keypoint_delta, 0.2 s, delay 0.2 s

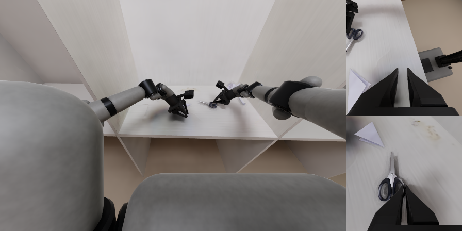R 283 471 598, -60 73 32, 48 0 88, 5. L 67 416 419, 65 74 -18, -26 -1 -97, 21. Base. Camera 497, 0 71 70, 100 0 0

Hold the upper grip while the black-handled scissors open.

R502507500503500504498500495 L501499500499500496502499504 B500500500
